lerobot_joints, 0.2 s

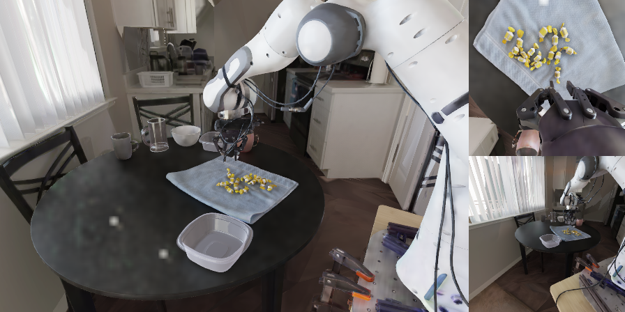R joints 4 44 -24 -90 21 129 23, 673 -187 88, -1 0 -100, 75 66 -1, 39. Camera 139 568 509, 51 -75 -41, -83 -56 0
{"j1.pos": 3.8, "j2.pos": 44.1, "j3.pos": -23.5, "j4.pos": -89.9, "j5.pos": 21.2, "j6.pos": 129.3, "j7.pos": 22.5, "grip.pos": 44}

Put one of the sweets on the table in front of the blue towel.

{"j1.pos": 3.7, "j2.pos": 44.7, "j3.pos": -23.5, "j4.pos": -89.5, "j5.pos": 21.7, "j6.pos": 129.7, "j7.pos": 22.2, "grip.pos": 45}
